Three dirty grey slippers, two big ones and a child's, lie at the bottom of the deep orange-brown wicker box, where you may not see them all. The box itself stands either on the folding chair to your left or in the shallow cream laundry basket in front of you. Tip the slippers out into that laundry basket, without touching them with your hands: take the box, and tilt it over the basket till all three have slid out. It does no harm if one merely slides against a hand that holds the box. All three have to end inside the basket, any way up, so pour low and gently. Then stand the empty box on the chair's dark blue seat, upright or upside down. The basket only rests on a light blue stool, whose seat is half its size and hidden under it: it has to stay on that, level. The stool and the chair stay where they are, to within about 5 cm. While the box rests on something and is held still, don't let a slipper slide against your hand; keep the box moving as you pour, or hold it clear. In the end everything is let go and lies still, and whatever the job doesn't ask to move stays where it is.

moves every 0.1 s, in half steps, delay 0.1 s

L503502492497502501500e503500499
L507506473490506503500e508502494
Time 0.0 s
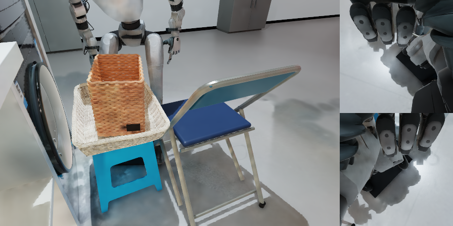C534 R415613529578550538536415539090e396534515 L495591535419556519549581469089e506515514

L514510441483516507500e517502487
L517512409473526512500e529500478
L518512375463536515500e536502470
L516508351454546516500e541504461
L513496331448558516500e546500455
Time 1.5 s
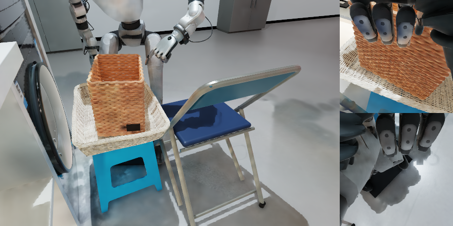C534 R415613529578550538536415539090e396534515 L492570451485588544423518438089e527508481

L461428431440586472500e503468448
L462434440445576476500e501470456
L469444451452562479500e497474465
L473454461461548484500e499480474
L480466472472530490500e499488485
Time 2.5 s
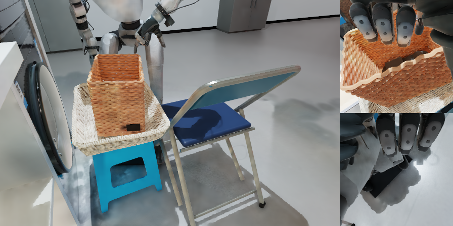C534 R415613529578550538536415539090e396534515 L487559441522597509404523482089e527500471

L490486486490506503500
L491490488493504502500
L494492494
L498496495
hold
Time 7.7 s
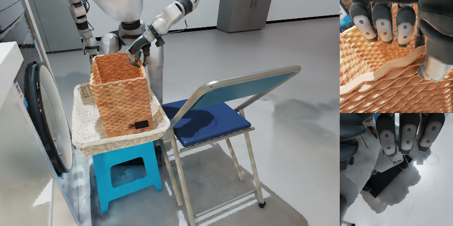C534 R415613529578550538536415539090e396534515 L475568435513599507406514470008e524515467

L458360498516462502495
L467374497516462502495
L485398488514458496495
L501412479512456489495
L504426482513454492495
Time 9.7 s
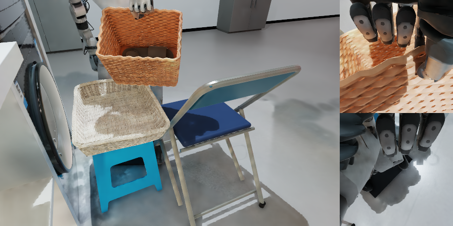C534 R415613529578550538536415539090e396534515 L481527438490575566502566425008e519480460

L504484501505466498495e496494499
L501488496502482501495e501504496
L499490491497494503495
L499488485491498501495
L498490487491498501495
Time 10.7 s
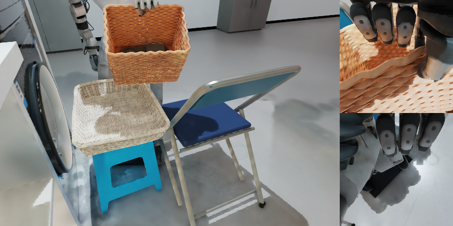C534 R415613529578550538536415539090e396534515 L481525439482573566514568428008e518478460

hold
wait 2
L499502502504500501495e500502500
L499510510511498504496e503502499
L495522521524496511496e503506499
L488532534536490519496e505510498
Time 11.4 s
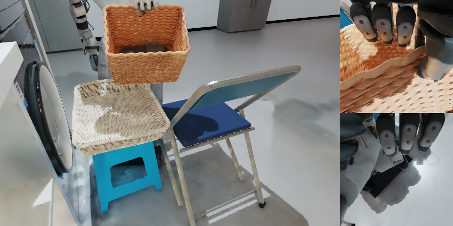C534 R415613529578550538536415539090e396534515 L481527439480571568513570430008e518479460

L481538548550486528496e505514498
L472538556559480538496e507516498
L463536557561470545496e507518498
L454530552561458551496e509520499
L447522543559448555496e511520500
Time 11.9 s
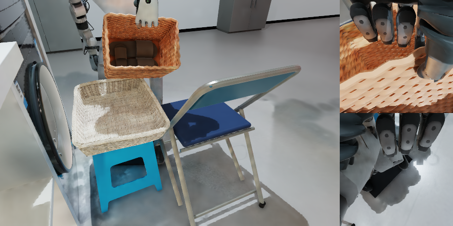C534 R415613529578550538536415539090e396534515 L476535447453538580503591459008e519481459

L445514525557436556496e509520499
L449510507551426554496e510522501
L457510485543418547496e511522504
L472516471537414539496e509520503
L489522464532416528496e508518503
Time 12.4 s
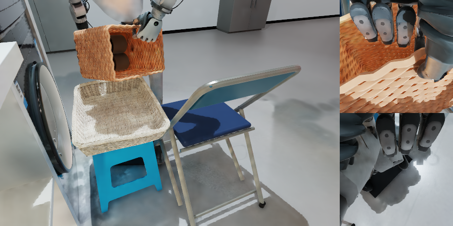C534 R415613529578550538536415539090e396534515 L470542444411501546492598483008e521485459

L501524462526422522496e507516505
L508522467522432516496e507514505
L509516475519446513496e505512504
L500506487514464514496e503508503
L490494499509482516496e502506501
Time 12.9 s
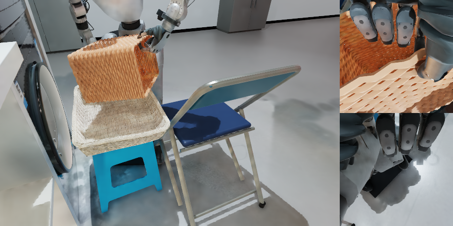C534 R415613529578550538536415539090e396534515 L476551437400500501499600491008e522487460

L480484503504492518496
L477480505503498520495
L475478504502498520495
L475478504502500518495
L475478506504500518495
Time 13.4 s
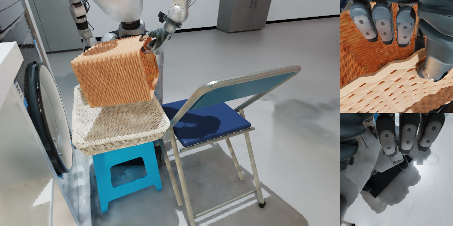C534 R415613529578550538536415539090e396534515 L476551436400498498499600491008e522488460

L479480505503500516495
L486488504502500511495
L494494500
hold
hold
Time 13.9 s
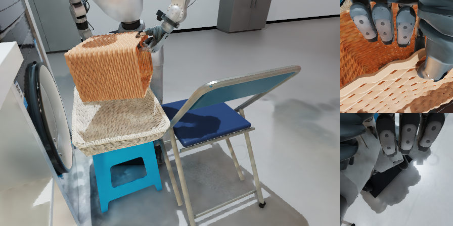C534 R415613529578550538536415539090e396534515 L473549437400491498491599493008e523488460

hold
L489506500497494501495
L479510499492486504495
L470514500490480505495
L466512499489480507495
L477508500494486506495
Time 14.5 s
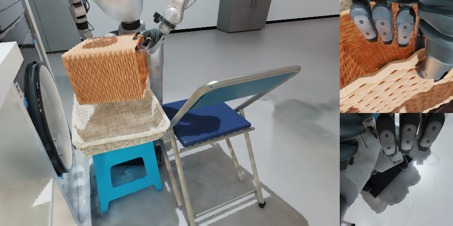C534 R415613529578550538536415539090e396534515 L469551437401489488490599487008e523491461

L475506498494480506495
L474506495492472504495
L475506493494472504495
L481502489495468502495
L479496488494462506495
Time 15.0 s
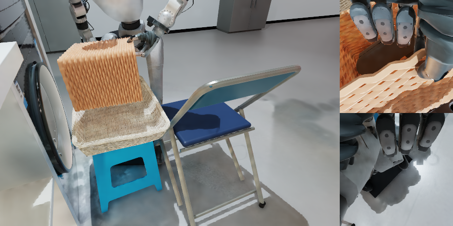C534 R415613529578550538536415539090e396534515 L465553435406486470491598482008e525498463

L479496486495456507495
L485496482496456505495
L491494482497458501495
L492492487499458502495
L490492486499458504495
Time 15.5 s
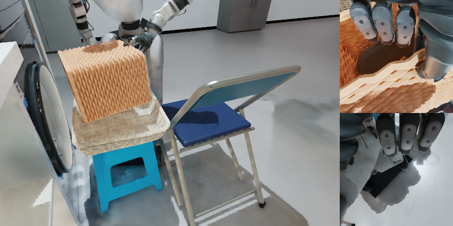C534 R415613529578550538536415539090e396534515 L464555431423485438495598483008e525510468

L489490483497458503495
L488488481492458504495
L488488479490458503495
L486486478485460505495
L488486474482460504495
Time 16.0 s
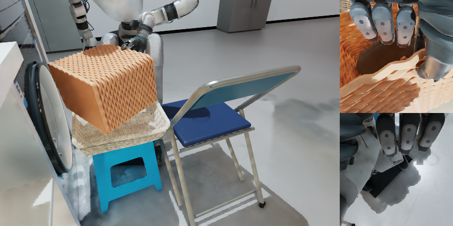C534 R415613529578550538536415539090e396534515 L462557428450486415498599485008e519526475

L490486475478458503495
L490488475476458502495
L490490480471460503495
L487490483469462504495
L482494490466464505495
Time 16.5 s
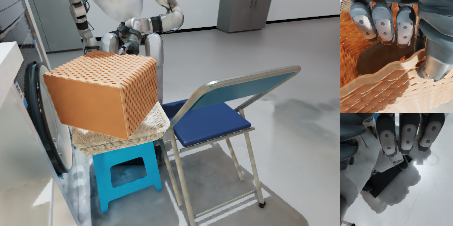C534 R415613529578550538536415539090e396534515 L461561424482478404501597477008e504540482

L475494493462468506495
L478484496465482503495
L478484503460486499495
L476486508453488500495
L474482508460492501495
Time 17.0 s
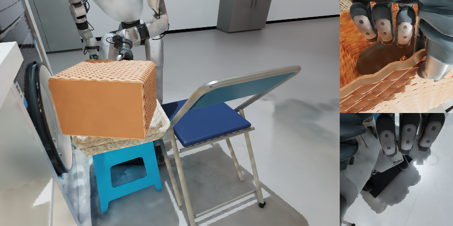C534 R415613529578550538536415539090e396534515 L459566424504461408505592461008e489545486

L481482512456500497495
L483484517451504494495
L479480516459506496495
L481472517463512497495
L484468520466518501495
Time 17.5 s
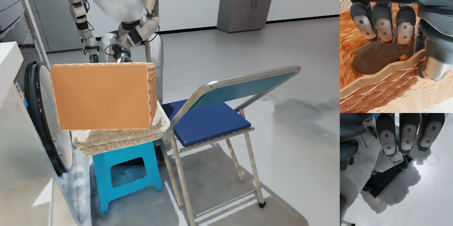C534 R415613529578550538536415539090e396534515 L459568426505443418510582443008e481545488

L483464524463518504495
L480466521467518503495
L481452536463524504495
L483436553458530504495
L478440543465526504495
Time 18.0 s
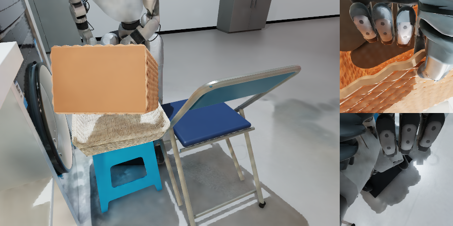C534 R415613529578550538536415539090e396534515 L462564432498428431505569428008e482545490

L471452522476518507495
L471476509490512505495
L475486510497510503495
L475488510497510503495
L475486510497510503495
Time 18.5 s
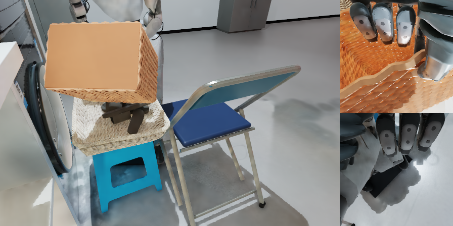C534 R415613529578550538536415539090e396534515 L461560434496422438500562422008e485544492

L478488507497510503495
L486492504497506501495
L493498502
hold
hold
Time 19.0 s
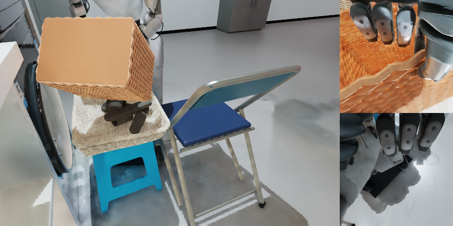C534 R415613529578550538536415539090e396534515 L458558435494420440497561421008e485544492

hold
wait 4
L513498500497502501495
L526496499494504504495
L535494497492506506495
L538496494491504507495
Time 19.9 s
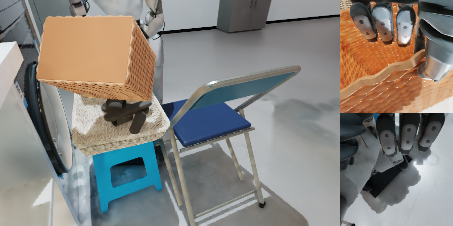C534 R415613529578550538536415539090e396534515 L461557435493419442494558419008e487543492

L538498494494504506495
L538496494494504506495
L540496495492504506495
L538496494491504507495
L564466499487512506495e553474519
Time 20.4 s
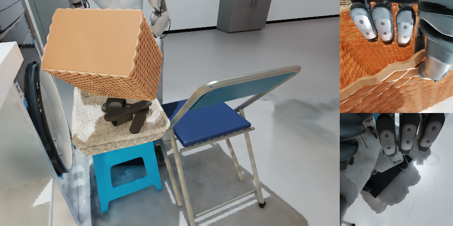C534 R415613529578550538536415539090e396534515 L468556435493415448488552416008e496540493

L590438504482522504495e587452524
L598406511482528491495
L585388513484530484495
L572388523496526475495
L563392526502520469495
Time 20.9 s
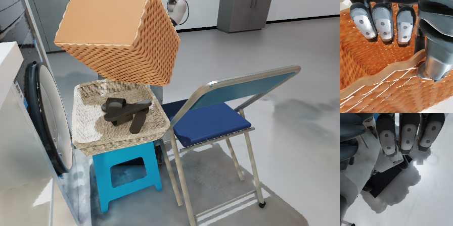C534 R415613529578550538536415539090e396534515 L485540440473414456476550417008e514523497

L546400531507516468495e556352505
L534406531506512466495e533352497
L516420527506516466495
L500432525506522466495
L498454518509522469495
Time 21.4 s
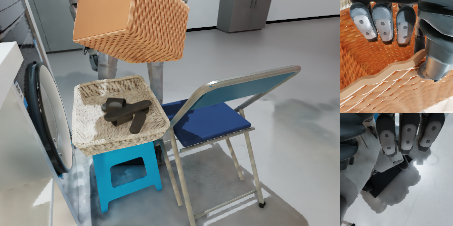C534 R415613529578550538536415539090e396534515 L491524450445432451479568429008e524493495

L501472515511520468495
L502492513514522467495
L504502514514524467495
L509508516512522466495e486458478
L516512516513518464495e483460488
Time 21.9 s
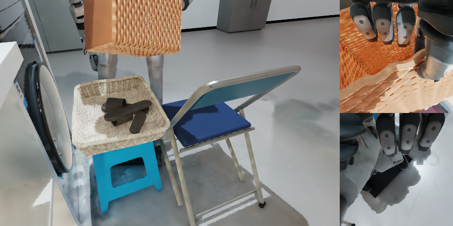C534 R415613529578550538536415539090e396534515 L491522456423454455485581444008e522477486

L515512512508512471495
L516512514511514470495
L522510516508514467495
L523510512507510468495
L524508511505510468495
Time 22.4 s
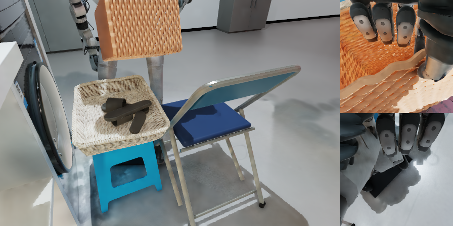C534 R415613529578550538536415539090e396534515 L493524461411475462496587452008e519470484

L524506515504512463495
L525506513505508468495
L528506512502508465495
L530504513503512463495
L530506511502508465495
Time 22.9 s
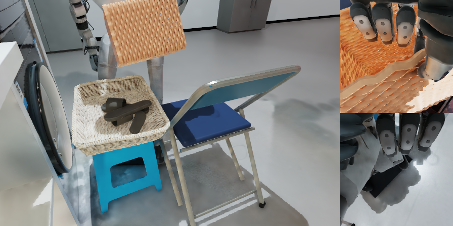C534 R415613529578550538536415539090e396534515 L495524465404495471509589454008e515465484

L533510509502508465495
L535510510499510461495
L537510511500508464495
L539512509499508466495
L539514509497508465495
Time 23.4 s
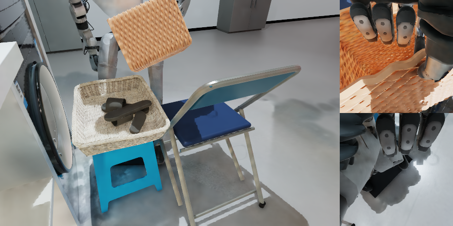C534 R415613529578550538536415539090e396534515 L498525469403514481521586454008e511461485

L543516511497508461495
L546518508497504461495
L545520510498504463495
L546522508497506465495
L545518503496502469495
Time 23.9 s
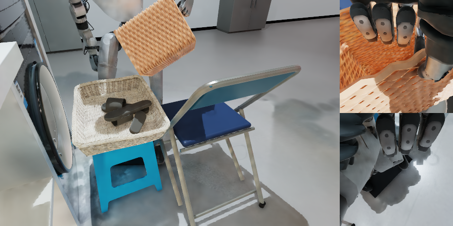C534 R415613529578550538536415539090e396534515 L502529473406532490533580450008e510461488

L545518503496502469495
L546518501494502468495
L550520503495502466495
L552522503495502466495
L552520501493502466495
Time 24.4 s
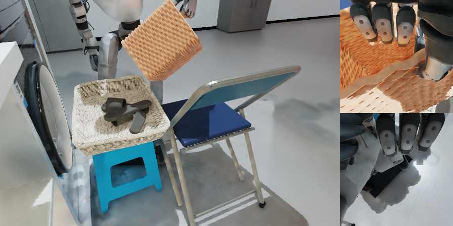C534 R415613529578550538536415539090e396534515 L506533476411545496539574446008e509462492

L552520501493502466495
L555520500493500466495
L555520500493500466495
L549514498493498472495
L549512498493498472495
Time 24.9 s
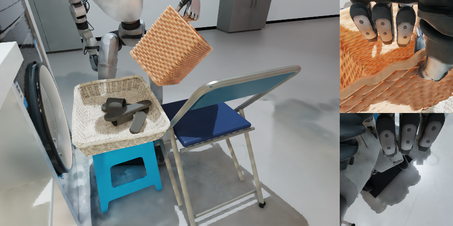C534 R415613529578550538536415539090e396534515 L511538478418558502546566440008e510464496

L551514499491498471495
L556516498490500469495
L558516499490500467495
L552510497491498471495
L552512497491498471495
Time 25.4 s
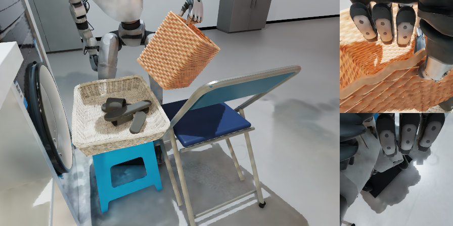C534 R415613529578550538536415539090e396534515 L515543479426567505549558435008e511467500

L554514498489498471495
L556516498490500467495
L558514497489500466495
L554510498491498471495
L553510495490498473495
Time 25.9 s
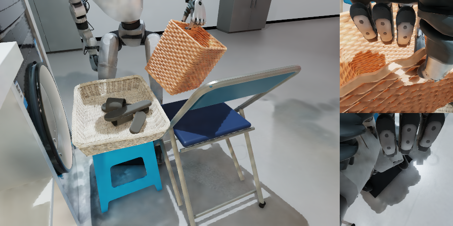C534 R415613529578550538536415539090e396534515 L519548481435575507550550429008e511471503

L553512495489498471495
L554516496488500468495
L556516498488500468495
L555512500489500471495
L552514497489500471495
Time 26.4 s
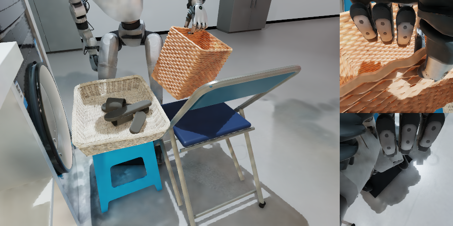C534 R415613529578550538536415539090e396534515 L523554482444582508550541424008e512476506

L551516495489500471495
L551518495489502471495
L553516495489502471495
L553516495487500470495
L546506495490496475495
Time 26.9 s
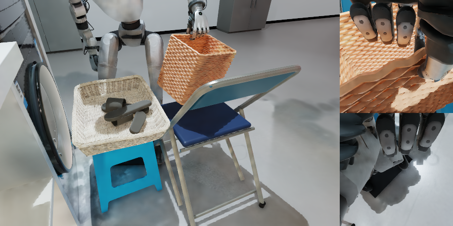C534 R415613529578550538536415539090e396534515 L525560482453588508548533419008e513482509

L544506494490498475495
L543510492488500474495
L546516489487502472495
L548516491487502472495
L548516491487502472495
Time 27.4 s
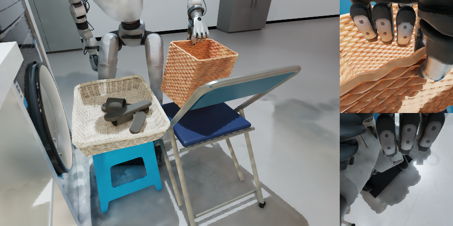C534 R415613529578550538536415539090e396534515 L527567481461592507545526415008e514488510

L544506494490500475495
L544506494490500475495
L543510492488500474495
L544516490487502472495
L543514492487502472495
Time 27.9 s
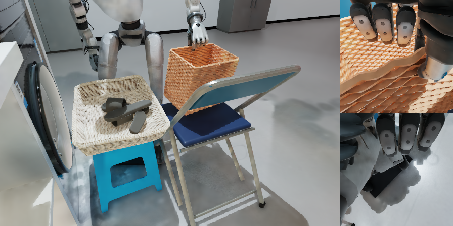C534 R415613529578550538536415539090e396534515 L528573481469595506542519411008e514494511

L544510494488502473495
L544508496488500474495
L544498496488498479495
L542496496490498480495
L538496494490498480495
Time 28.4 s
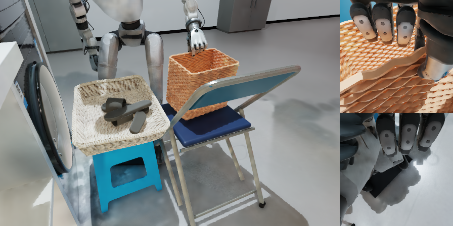C534 R415613529578550538536415539090e396534515 L529578481476597506538515409008e514500512

L537498492490498480495
L536496494490498480495
L540496495490498480495
L540494495490498481495
L540492495490498481495
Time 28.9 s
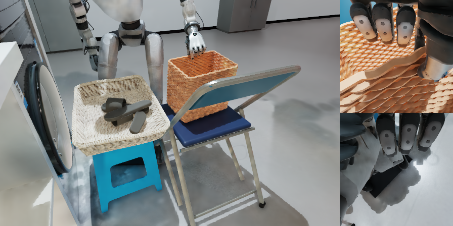C534 R415613529578550538536415539090e396534515 L528582481480598505535512407008e513503512

L538490494490498481495
L538490494490496481495
L538490494489496483495
L540490495489496483495
L540490495490496481495
